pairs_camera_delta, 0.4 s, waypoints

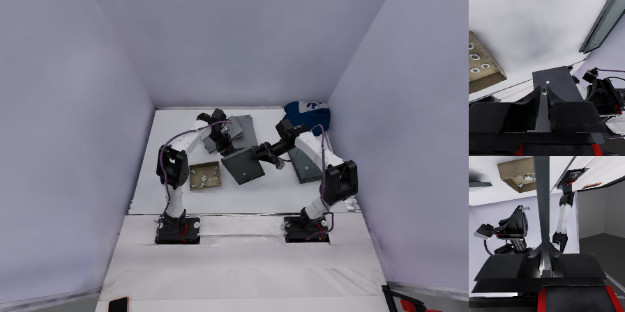R 81 5 833, -82 47 32, 19 76 -62, 11. L -6 2 932, 53 52 67, 83 -46 -31, 15. Camera 969, 0 -50 -87

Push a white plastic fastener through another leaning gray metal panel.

R: position x=+0 y=+0 z=+0 rotation rx=+0.0 ry=-0.1 rz=+0.0 grip=-11 | L: position x=+14 y=+8 z=+6 rotation rx=-0.6 ry=+1.7 rz=-0.7 grip=-15
